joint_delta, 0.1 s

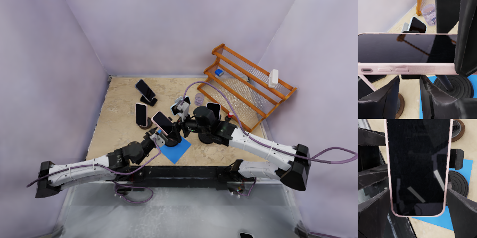R joints 56 70 54 -9 -13 13, 175 38 236, 30 86 -41, 84 -44 -30, 75. L joints -72 35 19 9 -37 23, 188 100 212, 82 -57 -11, -55 -70 -46, 26. Camera -108 12 855, 48 0 -88, 0 -100 1

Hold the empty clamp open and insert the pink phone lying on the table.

R498508482517488507459 L500500500500500500474
